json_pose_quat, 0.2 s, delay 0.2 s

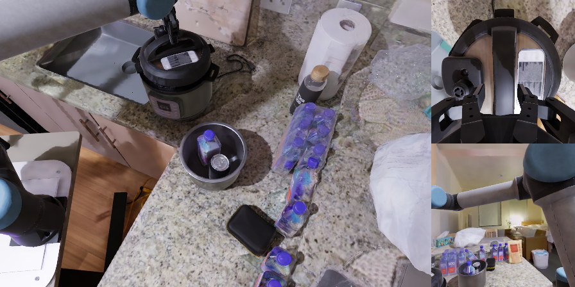R 432 457 306, 0 1 -100, 32 -95 -1, 45. Camera 516 -208 878, 3 45 -89, 100 -7 0
{"arm": {"position": [0.432, 0.457, 0.306], "rotation": [0.003, -0.987, -0.160, -0.002], "gripper": 0.045}}

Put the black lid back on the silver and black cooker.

{"arm": {"position": [0.432, 0.457, 0.331], "rotation": [0.000, -0.987, -0.160, 0.001], "gripper": 0.060}}
